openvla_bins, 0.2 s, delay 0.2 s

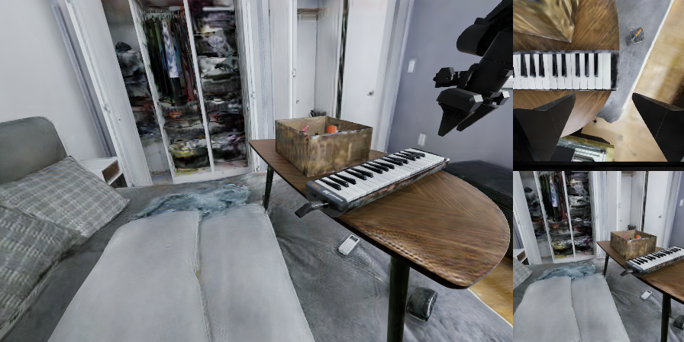R 459 -99 518, -11 80 59, 87 -21 45, 86. Camera 258, -4 -91 -41

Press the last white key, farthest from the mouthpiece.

done
